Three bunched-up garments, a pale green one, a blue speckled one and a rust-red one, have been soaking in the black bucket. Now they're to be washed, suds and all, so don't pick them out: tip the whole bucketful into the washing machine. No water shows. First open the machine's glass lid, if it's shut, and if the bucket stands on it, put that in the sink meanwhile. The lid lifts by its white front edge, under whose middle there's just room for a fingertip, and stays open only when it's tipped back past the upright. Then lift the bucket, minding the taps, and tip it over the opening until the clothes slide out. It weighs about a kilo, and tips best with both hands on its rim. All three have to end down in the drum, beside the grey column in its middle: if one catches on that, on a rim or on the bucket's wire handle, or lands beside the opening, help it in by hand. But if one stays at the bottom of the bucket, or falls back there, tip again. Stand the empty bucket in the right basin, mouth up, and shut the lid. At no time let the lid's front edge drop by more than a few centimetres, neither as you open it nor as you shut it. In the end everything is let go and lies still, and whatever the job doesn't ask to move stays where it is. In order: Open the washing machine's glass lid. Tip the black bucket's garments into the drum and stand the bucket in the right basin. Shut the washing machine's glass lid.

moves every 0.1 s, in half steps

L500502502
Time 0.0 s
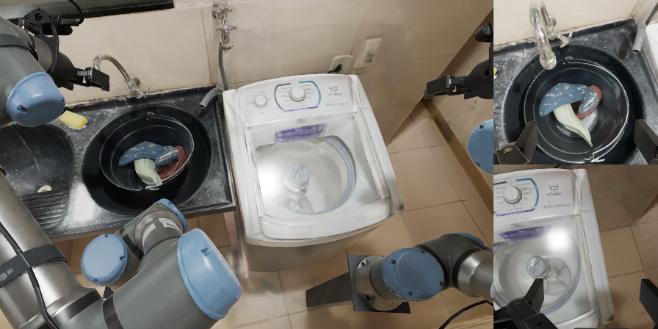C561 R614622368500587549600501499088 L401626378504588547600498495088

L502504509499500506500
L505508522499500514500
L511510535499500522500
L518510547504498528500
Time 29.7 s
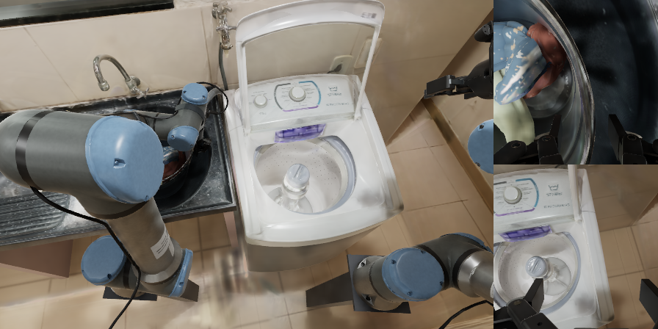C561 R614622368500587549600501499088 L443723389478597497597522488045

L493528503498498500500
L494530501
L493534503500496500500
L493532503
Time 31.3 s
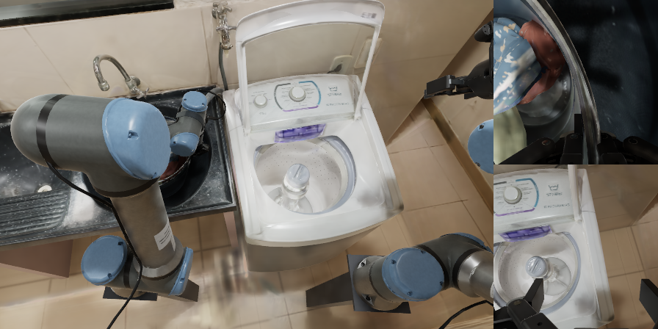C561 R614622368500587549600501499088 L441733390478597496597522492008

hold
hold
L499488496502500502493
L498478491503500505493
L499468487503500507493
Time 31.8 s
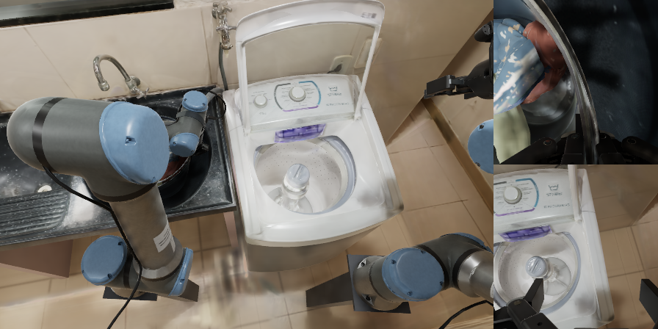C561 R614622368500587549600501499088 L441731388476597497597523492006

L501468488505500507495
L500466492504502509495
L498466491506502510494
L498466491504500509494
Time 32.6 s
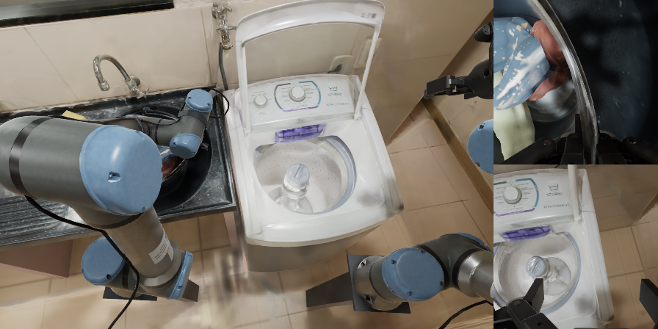C561 R614622368500587549600501499088 L441721385470595500595530493007

L497464495503500505494
L497462497503502505494
L497464497
L497462497503500505494
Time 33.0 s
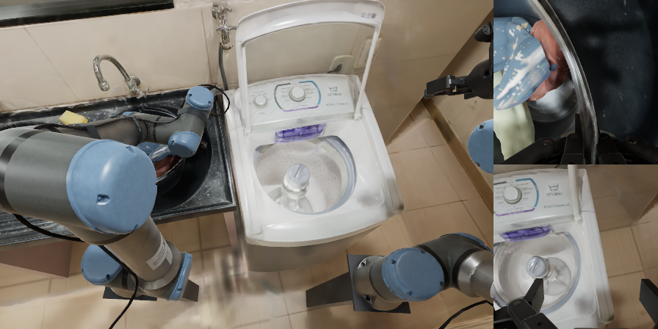C561 R614622368500587549600501499088 L440715383467594501594533492007

L498472500
L498472502
L496470501
L496462501
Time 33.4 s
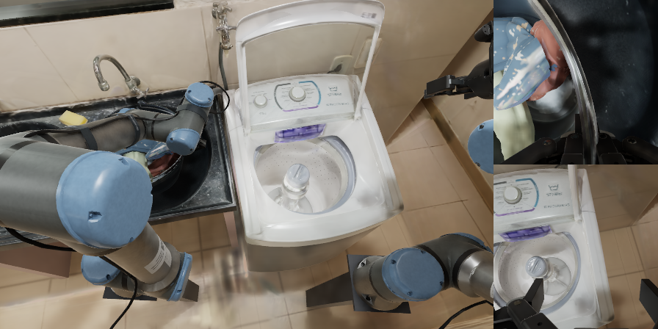C561 R614622368500587549600501499088 L440710383466594501594534493007

L494462501
L495462503
L494462501
L496462501
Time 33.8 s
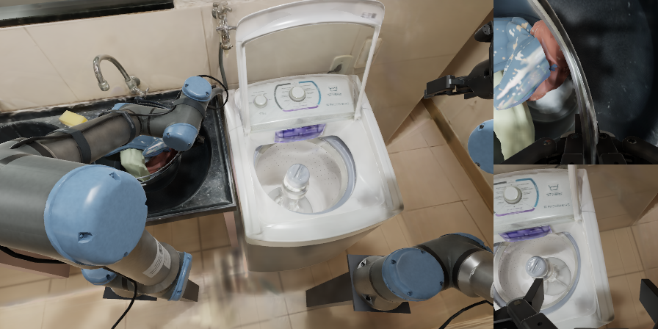C561 R614622368500587549600501499088 L439704382467594501594533493007

L494472501
L495470503
L494468501
L496462501
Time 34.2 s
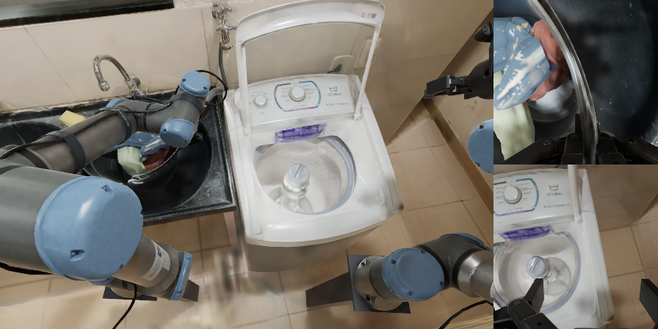C561 R614622368500587549600501499088 L439699381467594501594533493007

L494464501
L494462501
L494462501
L494462501
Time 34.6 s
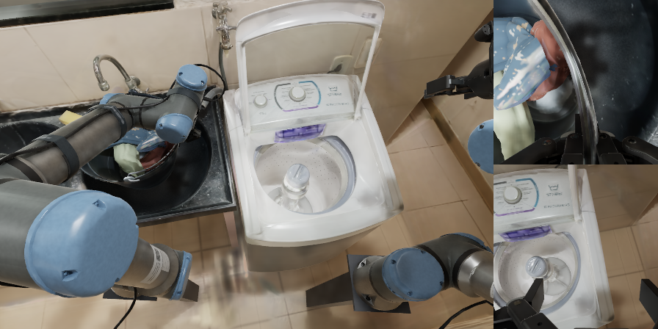C561 R614622368500587549600501499088 L438694381467594501594533493007

L495470503
L495482503
L497492503
L497494503
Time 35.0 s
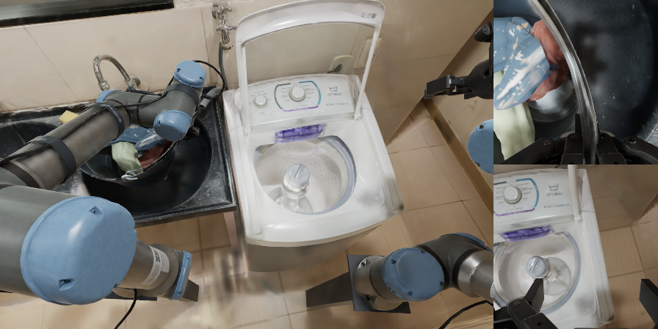C561 R614622368500587549600501499088 L438691381467594502594534493007

L500494502
L500494502
L500496502
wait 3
L510494500
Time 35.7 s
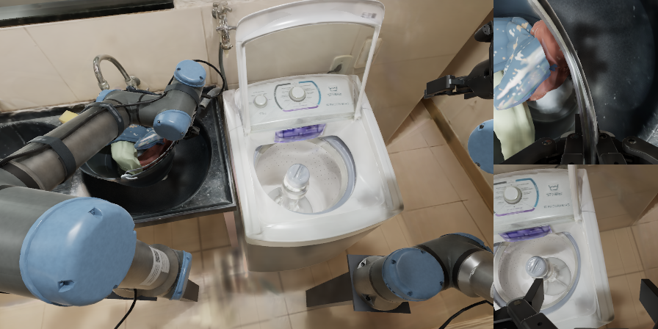C561 R614622368500587549600501499088 L438691381466594502594534493007

L520488500
L529484500
L529486500500500498494
L529486500
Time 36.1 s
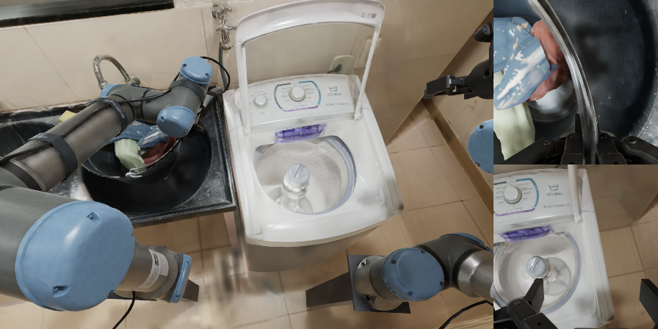C561 R614622368500587549600501499088 L442688381467594503594534493007

L529486498
L529484498498498498494
L527488498
L527488500
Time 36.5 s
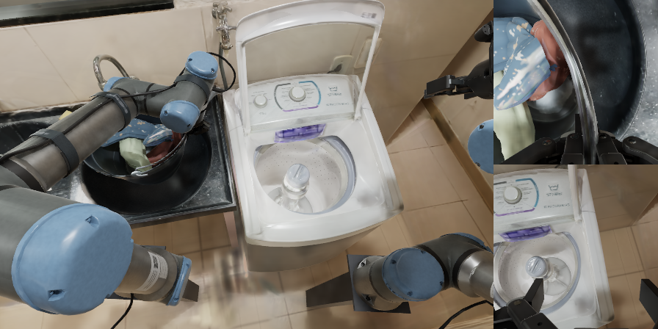C561 R614622368500587549600501499088 L447685381468595502594532494007

L529488500
L529486500500500498494
L529486498
L529486498499500496494
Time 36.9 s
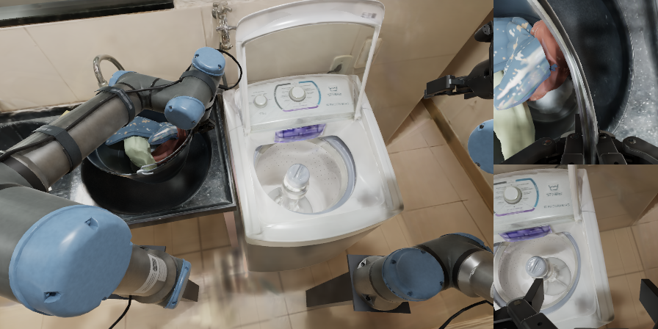C561 R614622368500587549600501499088 L453682381469595503595532494007

L531486499
L529488498
L527488500
L527488500
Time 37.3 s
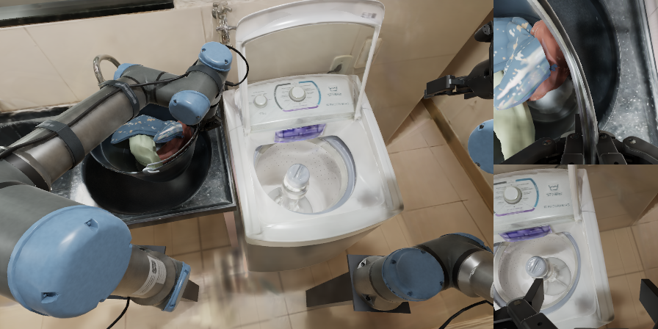C561 R614622368500587549600501499088 L458679381470595502595530494007

L527488500498498498494
L529488498
L529486498
L531486499500500498494
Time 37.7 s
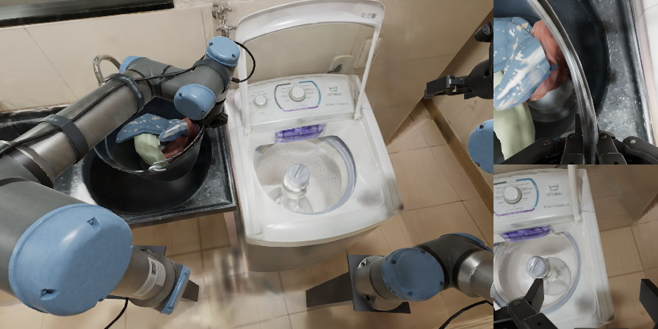C561 R614622368500587549600501499088 L463676382471596502595529495007

L529486498
L529488498
L527488500498500498494
L527488500
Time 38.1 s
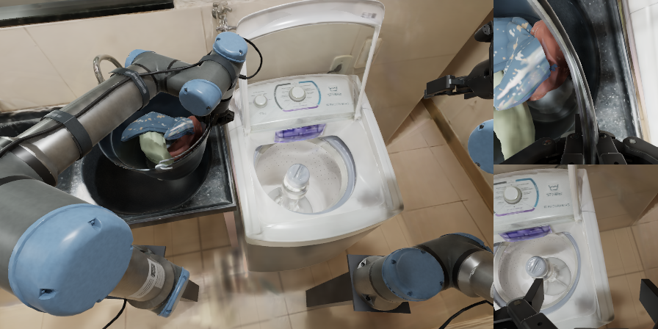C561 R614622368500587549600501499088 L468673382472596502596528495007

L527488500
L529488498498500498494
L529486498
L529486498
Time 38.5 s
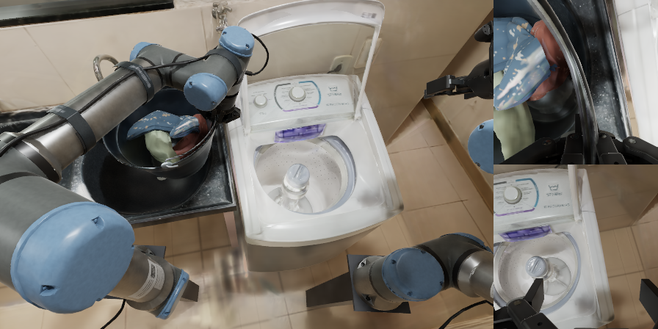C561 R614622368500587549600501499088 L473670382473596502596527494007

L529486498498498498494
L529488498
L527488498
L527488498
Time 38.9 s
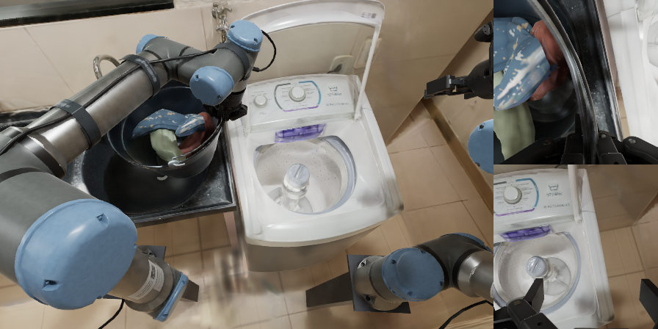C561 R614622368500587549600501499088 L478667382474597502596526495007

L527488500
L529488500498500498494
L529488498
L529486498
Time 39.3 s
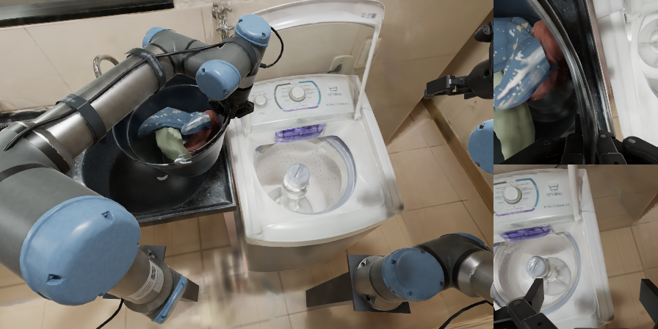C561 R614622368500587549600501499088 L483664382475597501597525495007

L531486499498500498494
L531486499
L527490498
L527490498500498498494
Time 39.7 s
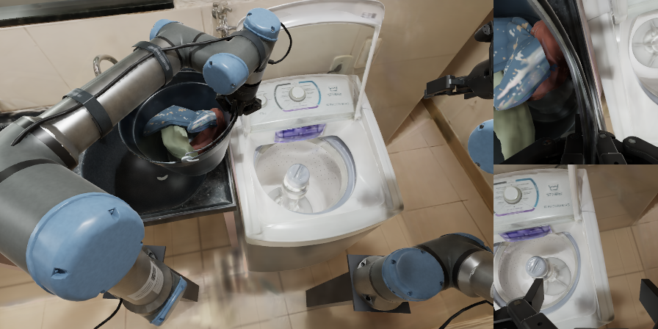C561 R614622368500587549600501499088 L488662382476597501597524495007

L527488498
L529486498
L529486498
L529488498498498498494
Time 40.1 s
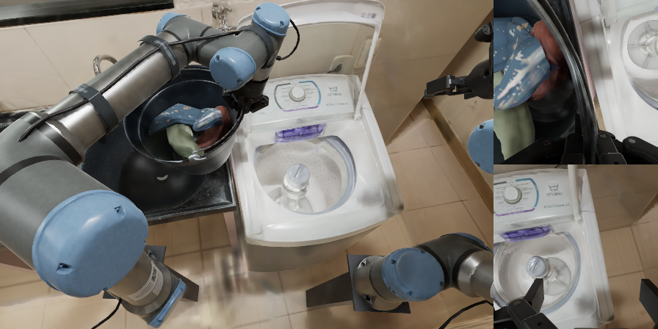C561 R614622368500587549600501499088 L493659382477597502597523496007

L529488498
L529488498
L527490498
L528490496
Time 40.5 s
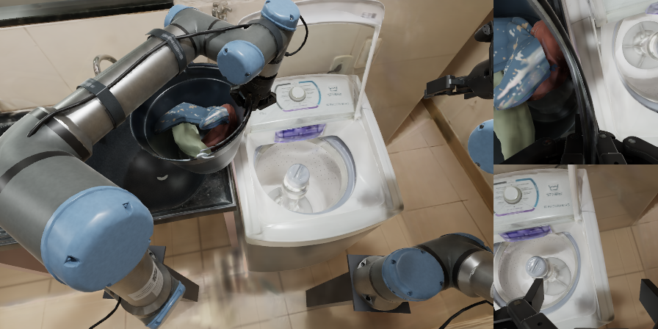C561 R614622368500587549600501499088 L498656382478598502597522497007

L528490496498498500494
L530488494498496500494
L530490494
L530490494498496500494
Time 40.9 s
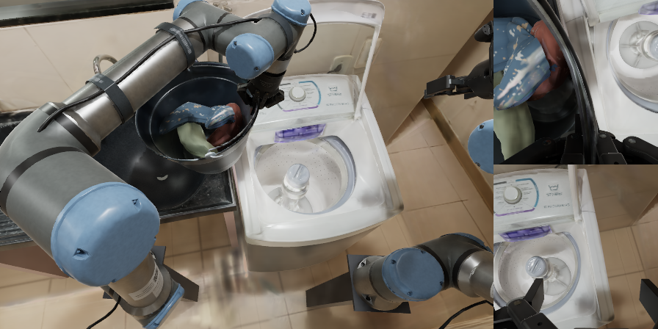C561 R614622368500587549600501499088 L504653381478598501598522498007

L530490494498496500494
L530490494
L528492496500496500494
L528492494500494500494
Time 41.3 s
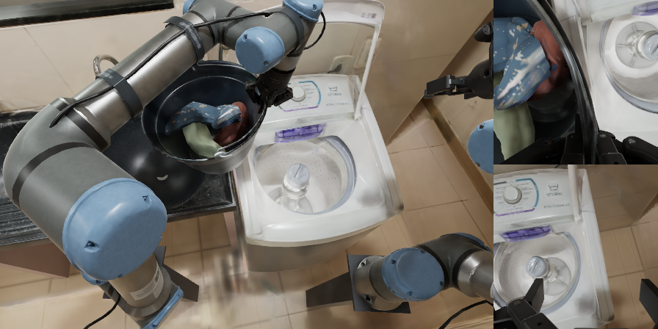C561 R614622368500587549600501499088 L509651380478598500598522501007

L528492492498494502494
L531492490498494502494
L530492492498494502494
L531492490500492502494
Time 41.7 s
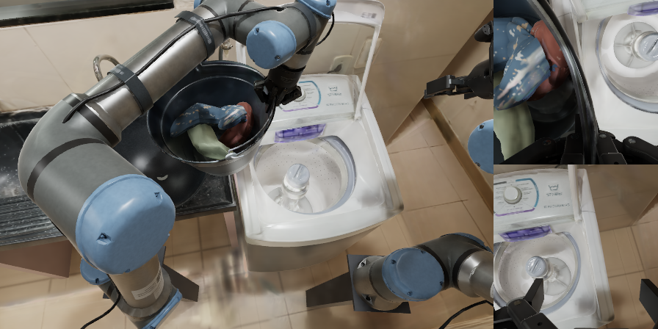C561 R614622368500587549600501499088 L514649379478597499597522505007

L531492490500494502494
L529492490500494502494
L526492493498494502494
L526494491498492502494
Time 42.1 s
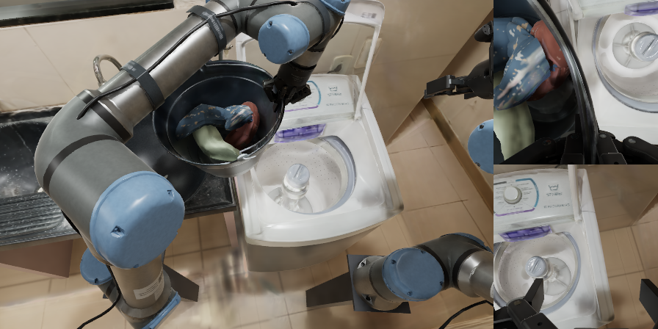C561 R614622368500587549600501499088 L519647378477597498597523509007

L529494490498492502494
L531494488500494502494
L531492490500494502494
L531492490500494502494
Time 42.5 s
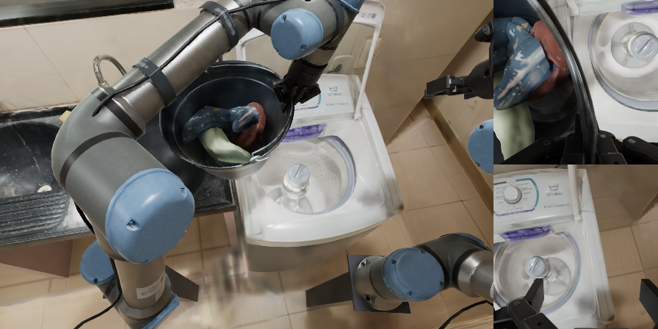C561 R614622368500587549600501499088 L525645376476597497596524513007

L528492492498492502494
L531494490498492502494
L527494490498492502494
L528494492
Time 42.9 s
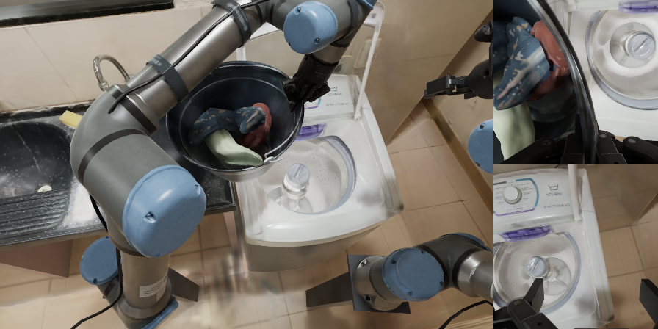C561 R614622368500587549600501499088 L530643375475597496595525517007

L530496494498494500494
L534496495500494498494
L532496495500494498494
L532494495500496498494
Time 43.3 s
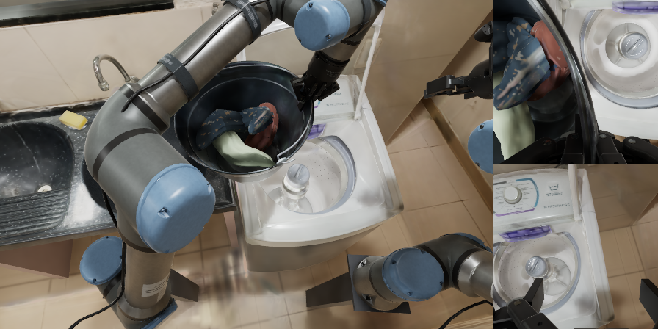C561 R614622368500587549600501499088 L536641374477597496595524521007

L532496495498494498494
L532496493498494498494
L522498495
L523498499499498496494
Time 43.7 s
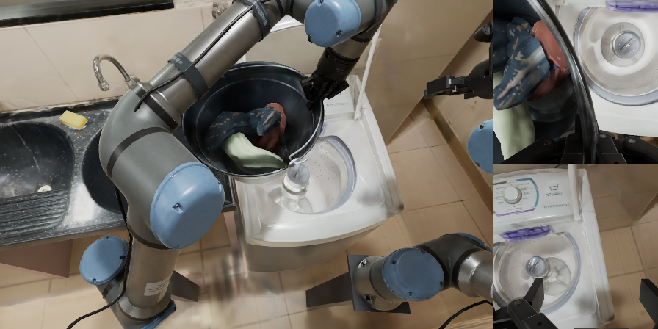C561 R614622368500587549600501499088 L541640374478597495595522523007

L526500502499498494494
L534500503502498490494
L534500503502498490494
L532498503502498490494
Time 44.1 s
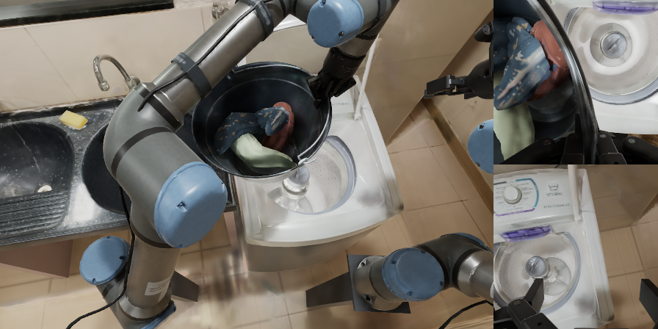C561 R614622368500587549600501499088 L546639375484599497596516525007

L532496503500498492494
L528500502502498492494
L530502504502498490494
L530502504503498488494
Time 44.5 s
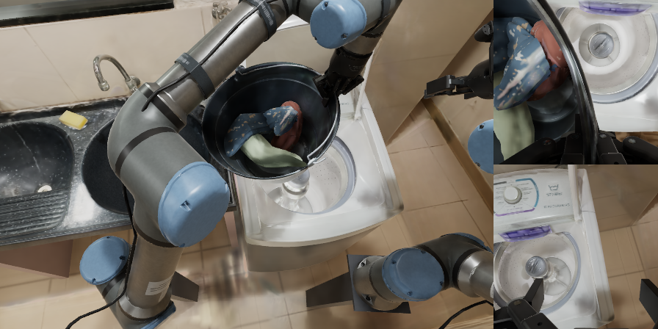C561 R614622368500587549600501499088 L552639376490599498596510526007

L533498507501500488494
L531500507501500488494
L533500507503500488494
L533500507503498488494
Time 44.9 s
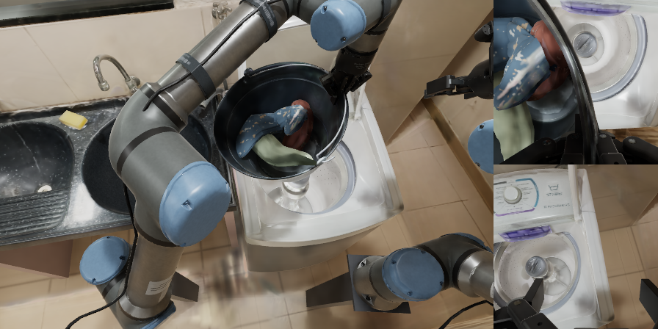C561 R614622368500587549600501499088 L558638377498600500596502526007

L527498506502498490494
L528500504501500488494
L529502506503500488494
L533502507503500486494
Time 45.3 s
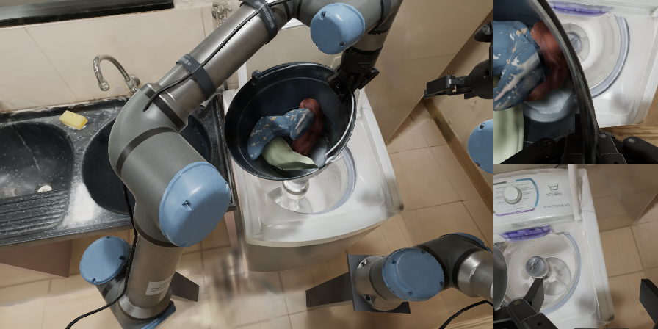C561 R614622368500587549600501499088 L563637379505600502596494527007

L531498509503500486494
L534500505501500486494
L531496507503500486494
L521498505502498490494
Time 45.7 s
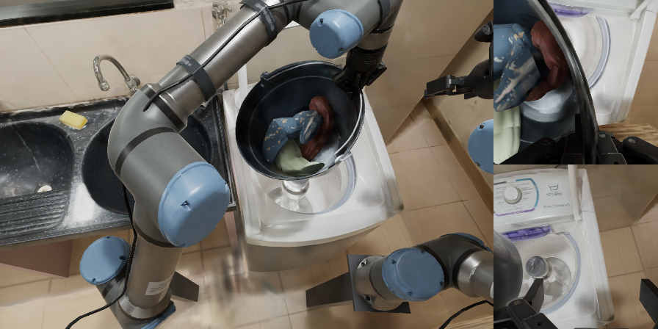C561 R614622368500587549600501499088 L569637381514599504595486526007

L521500505503500486494
L525498506504500482494
L533496509505500477494
L527498508504500480494
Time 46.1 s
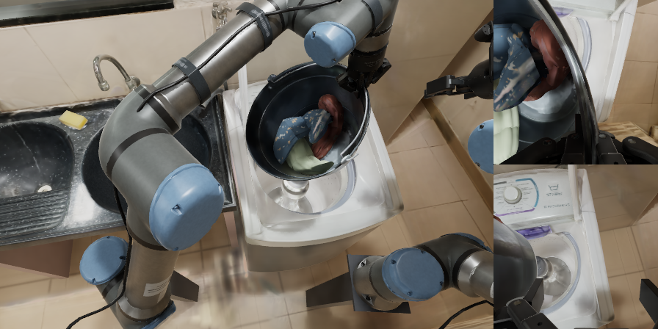C561 R614622368500587549600501499088 L574637382525597508593474526006

L519496506506500473494
L513496505508500465494
L507496504511500457495
L505496503511500457495
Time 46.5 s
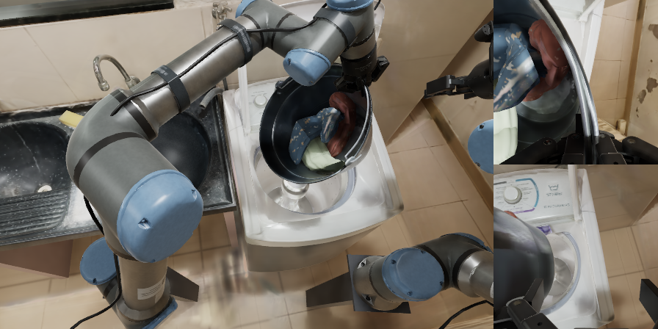C561 R614622368500587549600501499088 L577636383545588513585453524006

L502496502511500457495
L502494502509500457495
L502494502511500457495
L502496502511500457495
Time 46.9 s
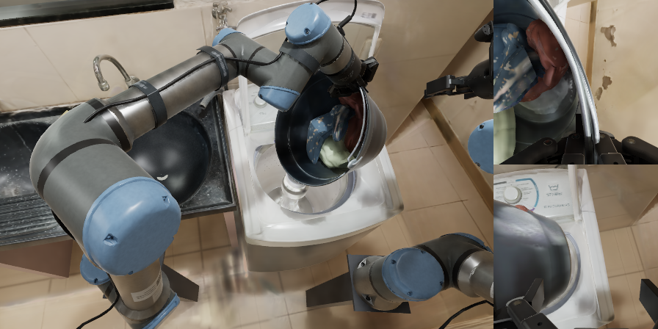C561 R614622368500587549600501499088 L577636384567572519569430519006

L493500496511500457495
L485504493511500457495
L478506489510500465495
L476506489508502473495
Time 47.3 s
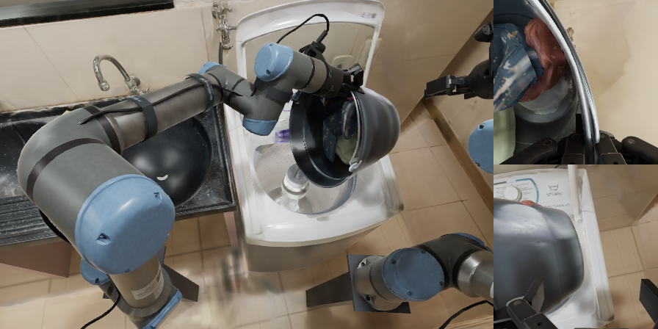C561 R614622368500587549600501499088 L574637383582552524550414514006

L472508488505502477495
L476508489505500479495
L476506489504500482495
L474506488503500484495
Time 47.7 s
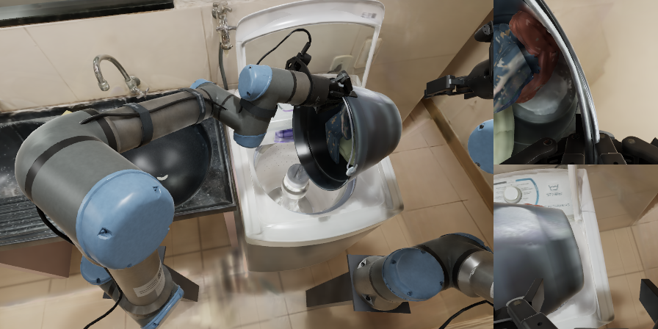C561 R614622368500587549600501499088 L569638381588540526539409511006

L470508489503502484495
L470504487504502482495
L470506487506502483495
L482506490503500488495
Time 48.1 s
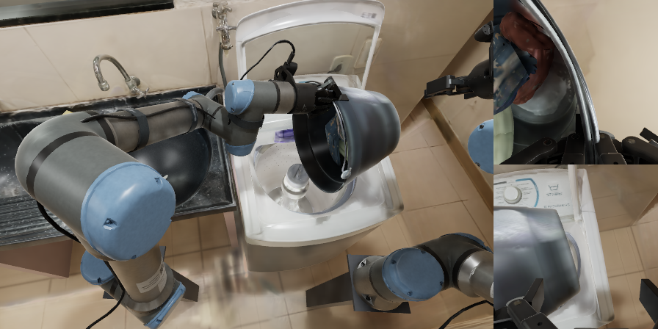C561 R614622368500587549600501499088 L564639379592530526529405508006

L481508492502500490495
L477506491502500490495
L470508489503502486495
L470506489503502486495
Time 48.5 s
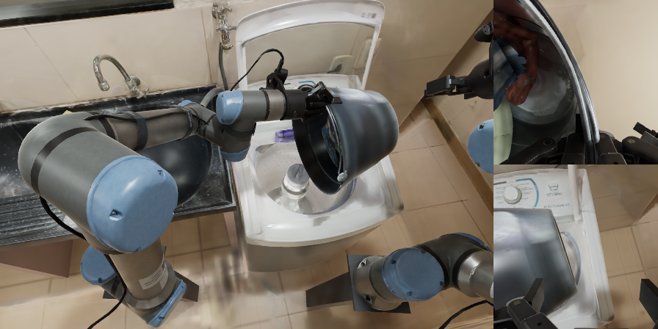C561 R614622368500587549600501499088 L560639378594523527522403506006

L470508489503502486495
L470508489503500488495
L475508491502500490495
L477506491502500490495
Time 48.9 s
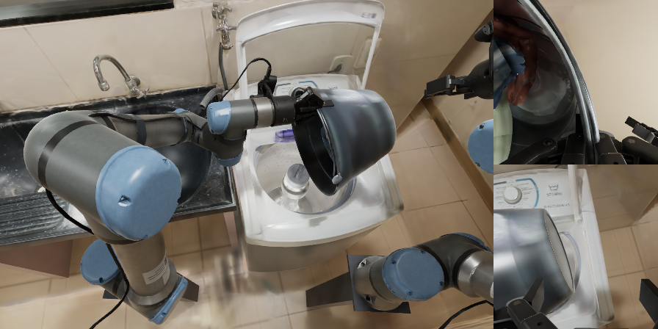C561 R614622368500587549600501499088 L555640376595516527515401504006

L474508490502502490495
L470510489503502488495
L470510489503500488495
L470510489503500488495
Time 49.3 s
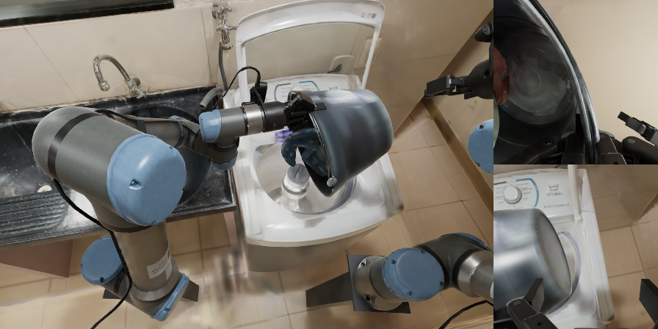C561 R614622368500587549600501499088 L549641375596508528508400502006

L470508489503500488495
L470510489503502488495
L479508491502502492495
L477508493501500494495
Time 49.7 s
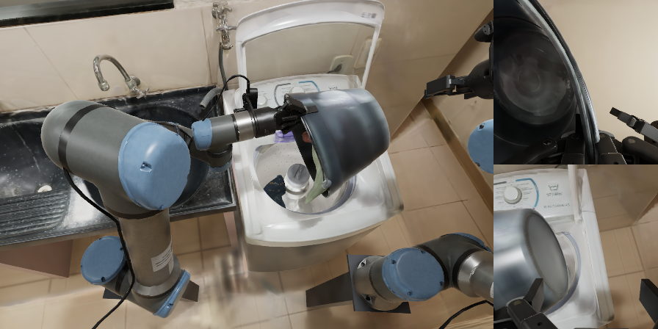C561 R614622368500587549600501499088 L545642373596501527501400500006

L475508491502500492495
L470512489502500490495
L470512489503502488495
L470512489502502490495
